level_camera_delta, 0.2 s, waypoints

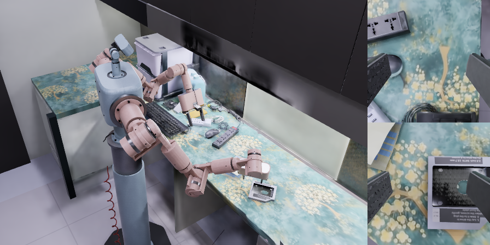R 349 1212 1270, 16 88 45, 94 0 -33, 82. L 78 1138 1673, 25 91 -34, -80 0 -60, 81. Camera 1292, 0 56 83, 100 0 0

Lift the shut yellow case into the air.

R500500500499501500501 L500500500501500500501
